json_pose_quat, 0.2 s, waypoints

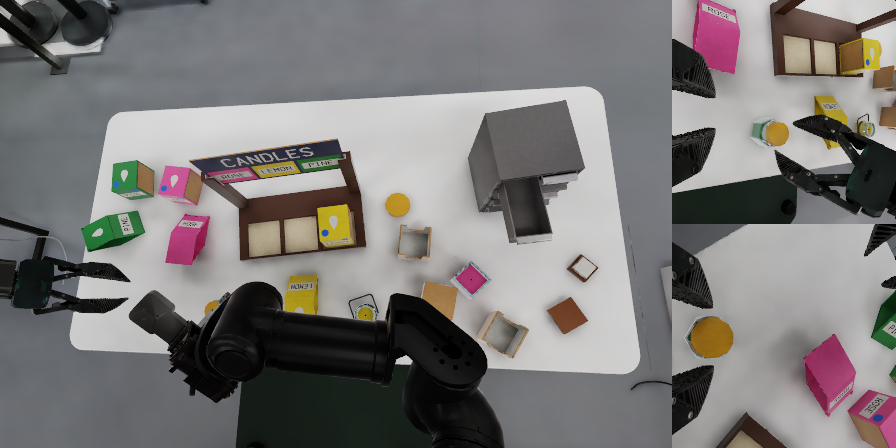R 312 167 81, 31 40 -86, 79 -62 0, 54. L 348 317 157, 2 -64 -77, -100 -4 0, 29. Camera 305 -201 861, 24 16 -96, 4 -99 -15
{"right": {"position": [0.312, 0.167, 0.081], "rotation": [0.116, -0.868, -0.421, -0.235], "gripper": 0.054}, "left": {"position": [0.348, 0.317, 0.157], "rotation": [0.238, 0.677, -0.651, 0.246], "gripper": 0.029}}

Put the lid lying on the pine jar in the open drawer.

{"right": {"position": [0.314, 0.169, 0.074], "rotation": [0.114, -0.869, -0.422, -0.234]}, "left": {"position": [0.348, 0.317, 0.158], "rotation": [0.238, 0.678, -0.651, 0.246], "gripper": 0.030}}
